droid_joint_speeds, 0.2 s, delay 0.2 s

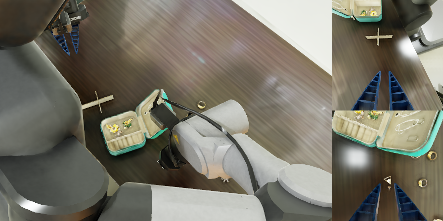R joints -70 -57 99 -111 115 -41 75, 268 -105 45, -2 28 -96, 100 7 0, 26. L joints -14 74 -31 -105 -81 -69 4, 224 268 104, -18 -47 -86, -94 34 0, 15. Camera 32 -357 955, 28 35 -89, 78 -62 0

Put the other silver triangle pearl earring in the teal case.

[0.04, -0.01, -0.05, 0.00, 0.00, -0.03, -0.01, 0.74, 0.00, 0.00, 0.00, 0.00, 0.00, 0.00, 0.00, 0.84]
